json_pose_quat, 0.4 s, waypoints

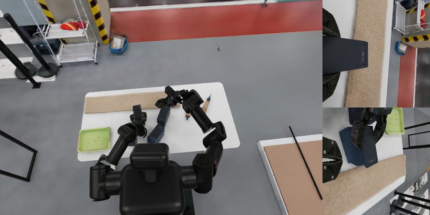R 580 -38 166, 14 79 -60, 99 -17 0, 0. L 555 104 96, 77 13 -62, 16 -99 -1, 62. Camera -157 -48 1408, 50 -2 -87, -6 -100 -2
{"right": {"position": [0.580, -0.038, 0.166], "rotation": [0.286, -0.684, -0.577, -0.342], "gripper": 0.000}, "left": {"position": [0.555, 0.104, 0.096], "rotation": [0.038, -0.898, -0.069, -0.434], "gripper": 0.062}}

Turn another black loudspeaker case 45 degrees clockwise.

{"left": {"position": [0.555, 0.103, 0.100], "rotation": [-0.017, -0.898, 0.035, -0.439], "gripper": 0.022}}
